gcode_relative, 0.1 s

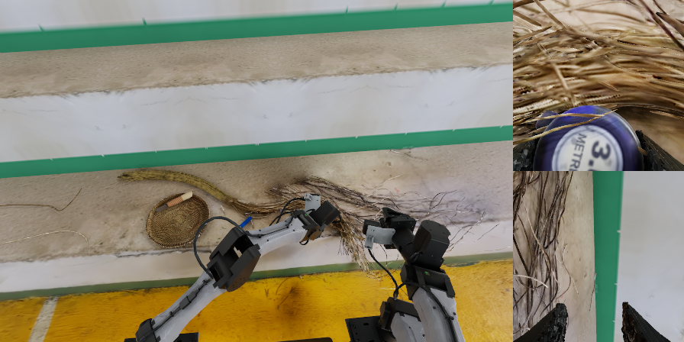R 273 -373 180, 94 -4 -34, 34 -2 94, 39. L 390 -175 19, 70 -14 -70, -20 -98 -1, 58. Camera -112 31 846, 67 -3 -74, -7 -100 -3

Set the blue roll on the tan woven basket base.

T1 G91 G1 X0.0 Y0.0 Z0.0 A0.0 B0.0 C0.0 S40.2
T2 G91 G1 X-1.5 Y0.4 Z1.6 A0.0 B0.0 C0.0 S16.6
